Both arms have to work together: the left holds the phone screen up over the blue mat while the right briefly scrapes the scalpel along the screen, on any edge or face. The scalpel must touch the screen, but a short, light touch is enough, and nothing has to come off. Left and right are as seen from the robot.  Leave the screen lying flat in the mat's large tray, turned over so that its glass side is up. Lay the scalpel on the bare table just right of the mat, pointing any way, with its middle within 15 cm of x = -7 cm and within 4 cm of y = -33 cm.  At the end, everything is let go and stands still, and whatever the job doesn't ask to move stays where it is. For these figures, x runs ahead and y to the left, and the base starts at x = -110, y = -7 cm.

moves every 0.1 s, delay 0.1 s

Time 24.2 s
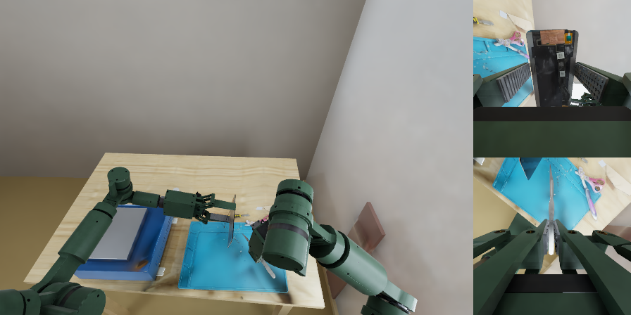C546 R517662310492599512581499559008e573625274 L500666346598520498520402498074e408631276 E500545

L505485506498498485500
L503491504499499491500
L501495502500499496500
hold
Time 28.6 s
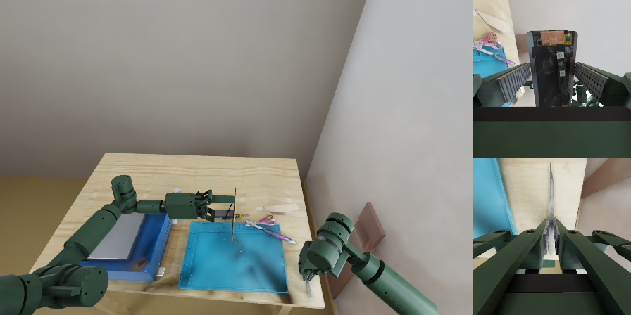C546 R560708311501600500600499498008e605640255 L502660348600500501500400500074e408627281 E500545

R500500500500500500516
R500500500500500500513
hold
hold
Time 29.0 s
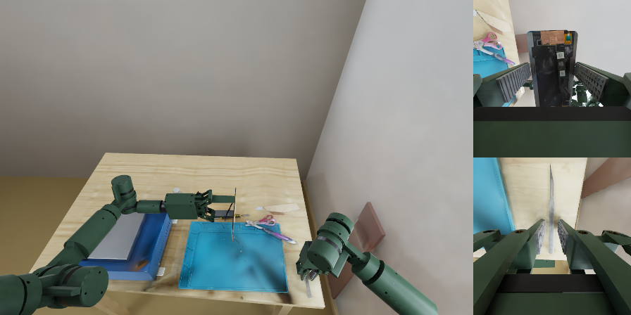C546 R560708311501600500600499498023e605640255 L502660348600500501500400500074e408627281 E500545

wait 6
R500495500 L500500500498500500500
R500489500 L500500499495500500500
R496476502499501503500 L500500498491500500500
R493465503498502505500 L500500497487500500500
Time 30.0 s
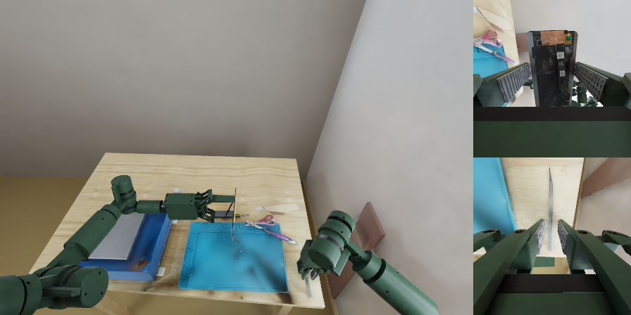C546 R560704311500600499600500498023e604640257 L502660348600500501500400506074e409628280 E500545

R483461508496506513540 L500499496485500500500
R474461513493509520540 L500499496484500500500
R467464516491511525540 L501499496484500500500
R462467518489513529533 L501499496484500500500
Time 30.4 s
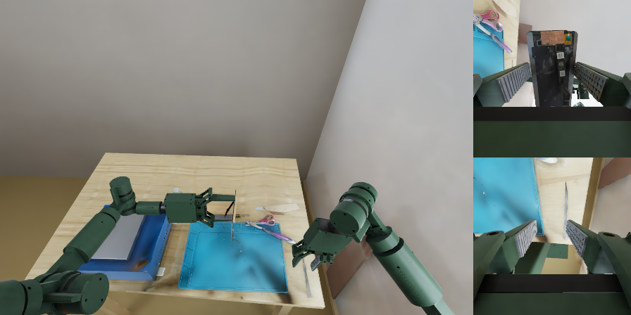C546 R551688314477597492597522487058e601638263 L502659347600500501500404528074e409629278 E500545

R461469519488514530521 L500500496484500500500
R461468520488514529512 L500500496484500500500
R462468519488514529500 L500499496484500500500
R462468519489514530500 L500499496484500500500
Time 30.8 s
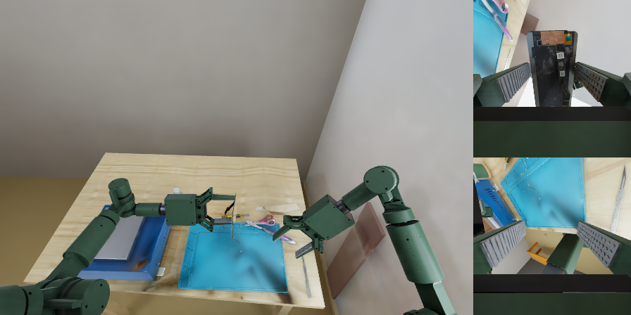C546 R534674322435575485573556462084e598637266 L502659345600501500500414551074e410631276 E500545

R462468518488513530500 L500499497485500500500
R462468518488513530500 L500499497486500499500
R463469518489513529500 L500500498490500499500
R464471516489513528500 L500500499493500500500
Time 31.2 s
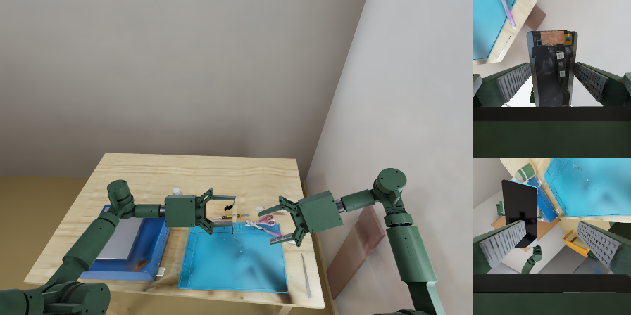C546 R518660331407536492533572439084e593638264 L502659343600500500500426568074e410632274 E500545

R468478513491510522500 L500500499496500500500
R472484509493506516500
R481491504496503508500
R489498501
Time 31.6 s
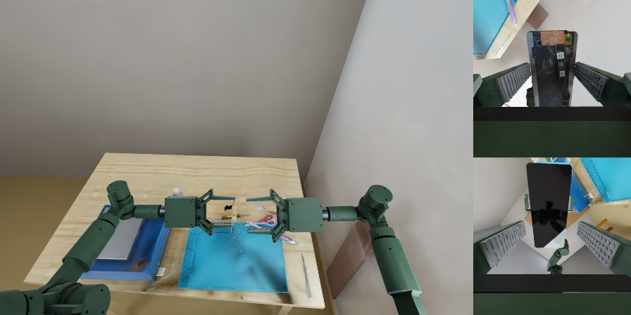C546 R505651336400507502504570428084e586638260 L502659343600500500500430571074e411632273 E500545

R495500501
R499500500
hold
hold
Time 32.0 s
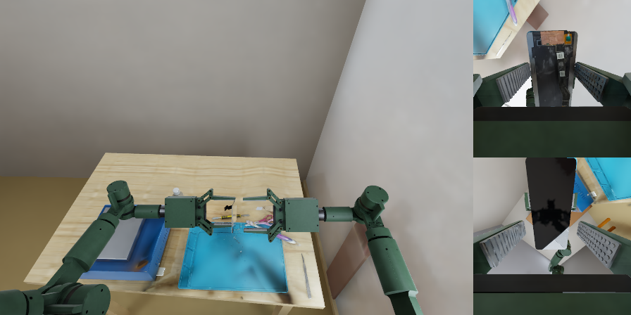C546 R503651336400506502503569428084e584638260 L502659343600500500500430571074e411632273 E500545

R492501501
R485501501501500500500
R483500500
R484501500
R491500500
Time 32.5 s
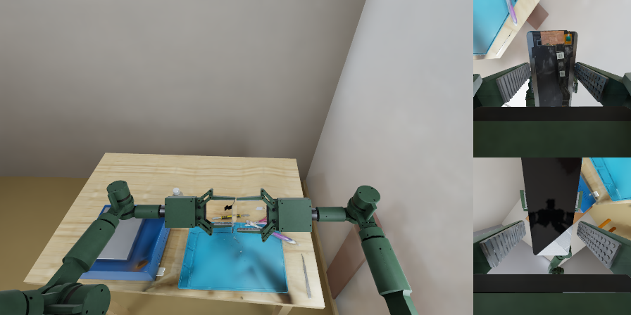C546 R497651336400506502503570428084e582637260 L502659343600500500500430571074e411632273 E500545

R497500500
R500500500500500500486
R500500500500500500486
R500500500500500500489
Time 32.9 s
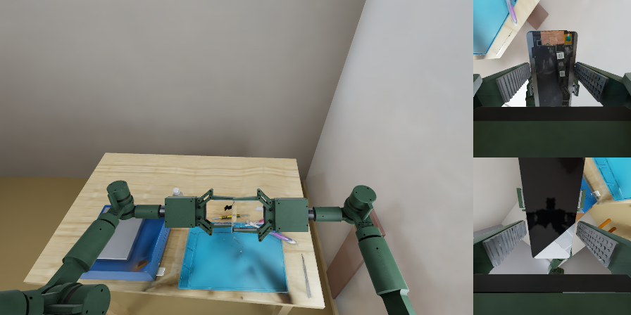C546 R496651336400506502503570428078e581637260 L502659343600500500500430571074e411632273 E500545

hold
hold
hold
R500500500500500500507
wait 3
L500500500501500500511
L500500500501500500511
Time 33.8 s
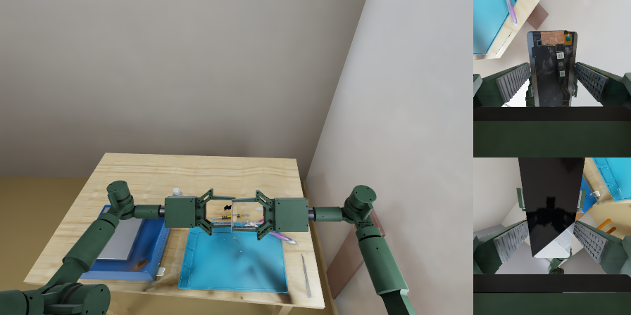C546 R496651336400506502503570429074e581637260 L502659343600500500499430571074e411632273 E500545

L500500500500500500510
hold
hold
hold
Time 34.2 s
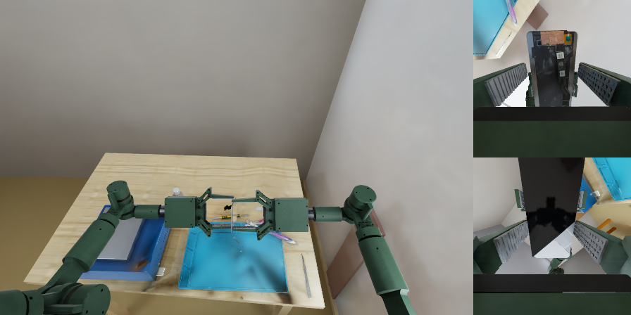C546 R496651336400506502503570429074e581637260 L502659343600500500499430571083e410632273 E500545

hold
R503500500 L494500500
R505500500 L487500500
R508505499501498496500 L472498500
R510510497503496492500 L460494498
R510518495506493485500 L453490496
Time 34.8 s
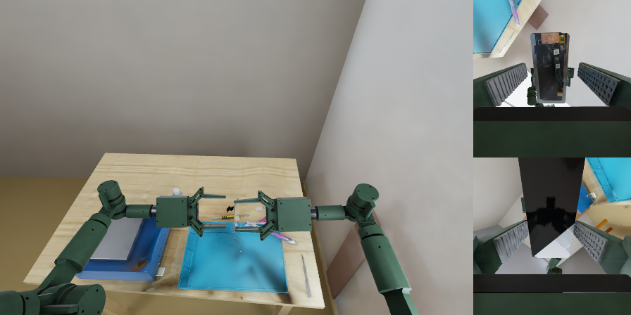C546 R498653336401510500507571430074e582637261 L493657343600499500500429571083e407633272 E500545

R508525492508491479500 L451488495
R507528492509490477500 L464491496
R506530492510489476500 L476493498
R506530492510489475500 L488497499
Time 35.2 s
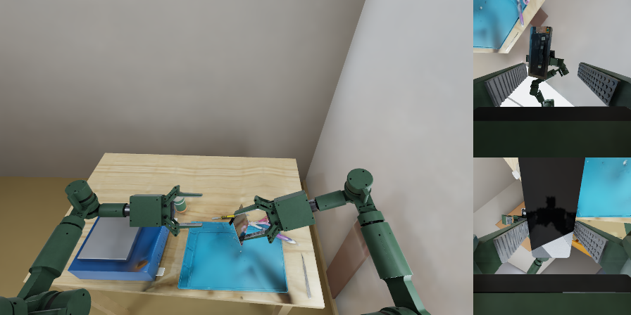C546 R502664332409541490539571442074e584635267 L476653341600500500500429571083e399635269 E500545

R506529491510489475500 L497500500
R506529491510489475500
R506529491510489475500
R506529491510489476500
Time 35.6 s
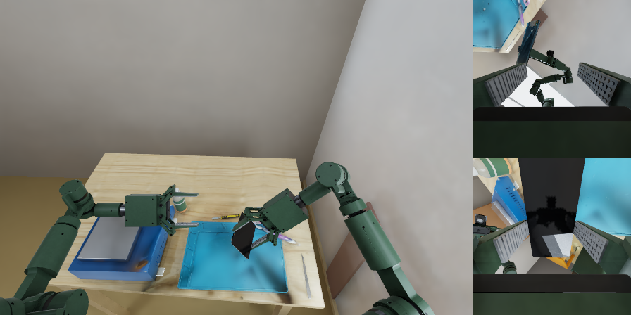C546 R505677328434574485572557461074e582631271 L474652341600500500499430571083e398635269 E500545

R506530491509489476500
R506530491509489475500
R506528492510489475500
R506528492509489476500
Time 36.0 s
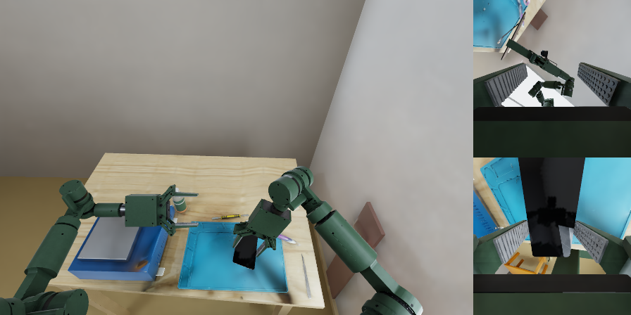C546 R508691325468594489594530481074e575627272 L474652341600500500499430571083e398635269 E500545

R506529492509490477500
R504528494507493483500
R503528495504495489500e491494501
R502524498502497494500e499497504
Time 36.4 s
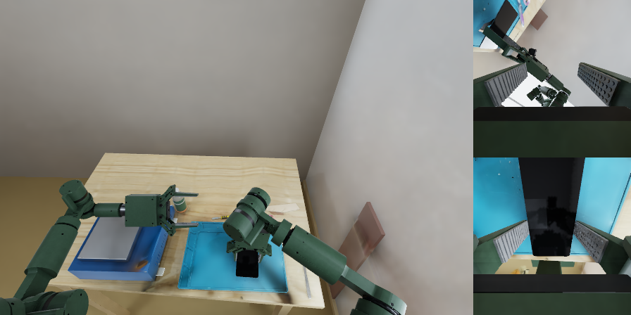C546 R510703322497600499600503496074e566623271 L474652341600500500499430571083e398635269 E500545

R502519501
R501511500
R501505499
R500502500
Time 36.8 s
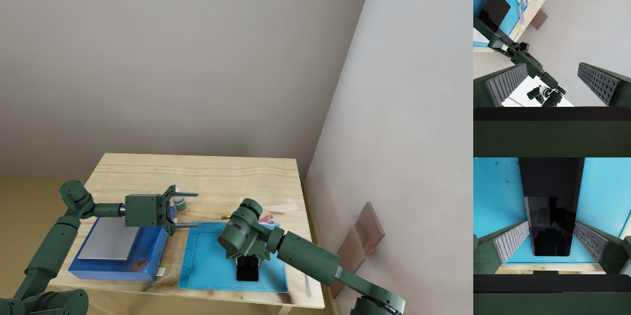C546 R510709322501600500600499497074e566622272 L474652341600500500499430571083e398635269 E500545

hold
hold
hold
R500500500500500500514
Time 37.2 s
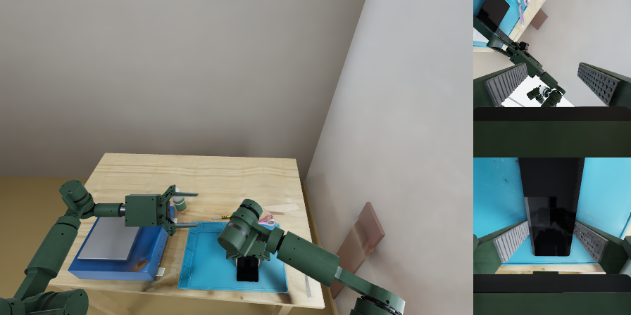C546 R510710322501600500600499497074e566622272 L474652341600500500499430571083e398635269 E500545

R500500500500500500511
R500501500500500500510
hold
hold
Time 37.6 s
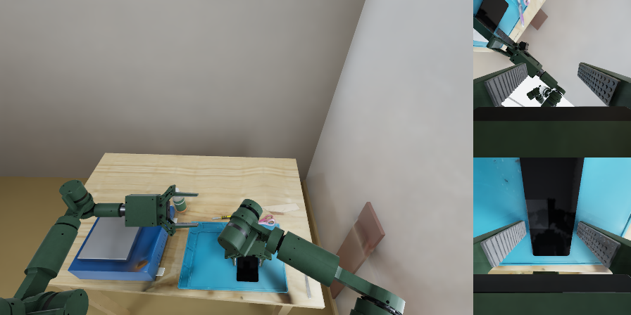C546 R510710322501600500600499497083e566622272 L474652341600500500499430571083e398635269 E500545

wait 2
R501495500
R501490500
R504478499
R508468498
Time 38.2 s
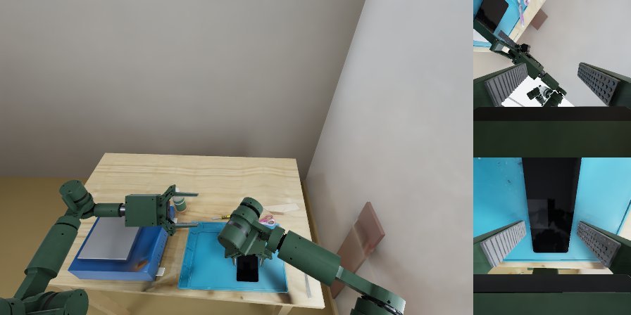C546 R511706321501600500600499498083e567622272 L474652341600500500499430571083e398635269 E500545

R512463497
R516461495e516504508
R512471496e514502508
R509481499
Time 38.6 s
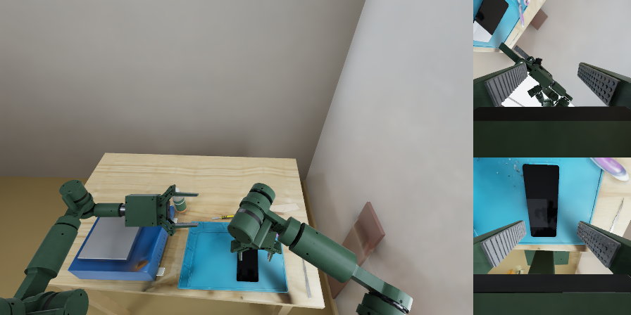C546 R516692319501600499600499497083e571624274 L474652341600500500499430571083e398635269 E500545

R504491499
hold
hold
hold
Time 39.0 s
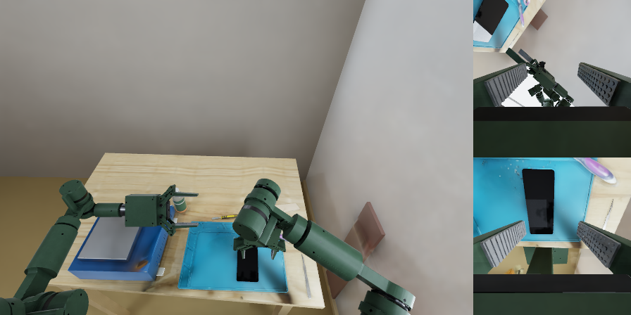C546 R518687319501600500600499498083e572624275 L474652341600500500499430571083e398635269 E500545

hold
hold
hold
hold
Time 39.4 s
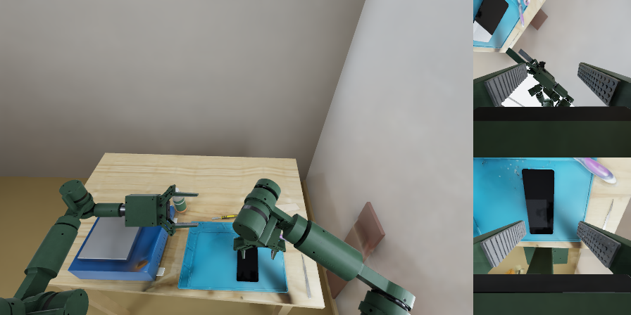C546 R518687319501600500600499497083e572624275 L474652341600500500499430571083e398635269 E500545

hold
hold
hold
hold
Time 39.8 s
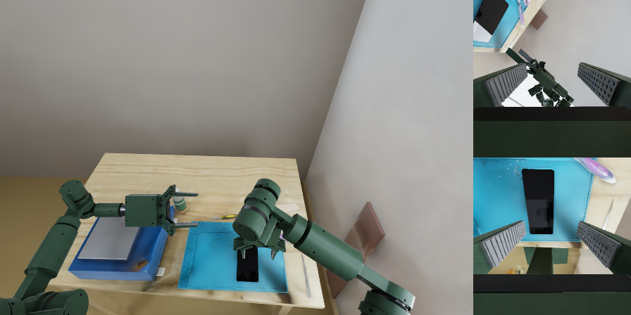C546 R518687319501600500600499497083e572624275 L474652341600500500499430571083e398635269 E500545

hold
hold
hold
hold
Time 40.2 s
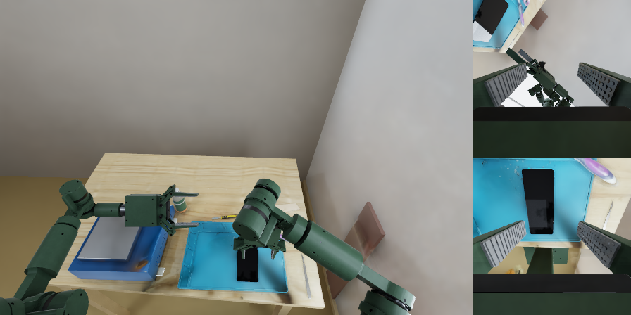C546 R518687319501600500600499497083e572624275 L474652341600500500499430571083e398635269 E500545

done
